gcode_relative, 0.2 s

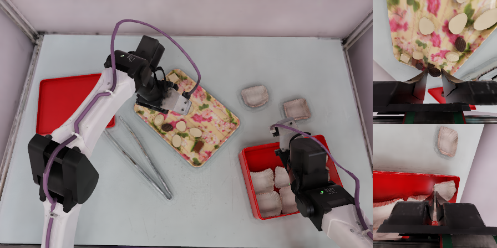R 312 -317 64, 67 -25 -70, 23 -83 51, 2. L 482 102 55, 6 -32 -95, -92 35 -18, 36. Camera 161 0 750, 33 1 -94, 2 -100 0

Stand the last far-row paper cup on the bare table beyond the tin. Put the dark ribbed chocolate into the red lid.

T1 G91 G1 X-4.3 Y1.7 Z24.8 A0.0 B0.0 C0.0 S0.3
T2 G91 G1 X-3.5 Y18.9 Z12.8 A-0.1 B0.8 C5.8 S25.4
